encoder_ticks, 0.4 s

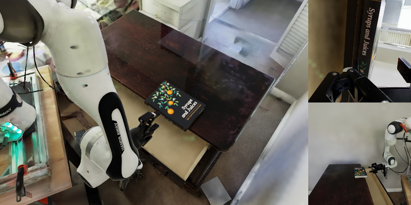R joints -19 47 -25 -131 115 90 -85, 498 -190 43, 86 45 -25, 16 23 96, 65. Camera 331 -572 771, 21 52 -83, 93 -38 0
1829,2579,1764,563,3358,3076,1085,65

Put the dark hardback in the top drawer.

1816,2633,1782,620,3352,3078,1167,66
